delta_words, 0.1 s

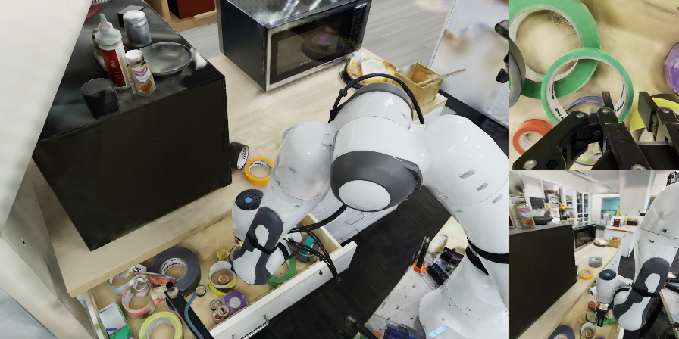R -16 1023 539, -1 100 1, -64 0 -77, 27. Camera 935, 0 74 68, 100 0 0

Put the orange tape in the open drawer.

R right 29 up 76 away 45 ccw 5 tipright 1 close 1
